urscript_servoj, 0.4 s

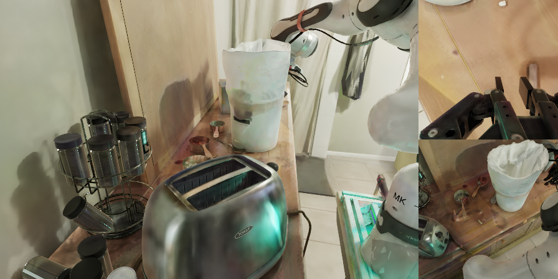R joints -91 47 38 -77 -3 103 56, 376 -559 62, 26 40 -88, 90 -42 7, 25. Camera 272 532 426, 28 -86 -43, -95 -30 -2
servoj([-1.5896, 0.8195, 0.6638, -1.3425, -0.0469, 1.8035, 0.9797])
rq_move(182)

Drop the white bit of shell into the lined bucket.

servoj([-1.5560, 0.9725, 0.7012, -1.1610, 0.0668, 1.5621, 0.9970])
rq_move(183)
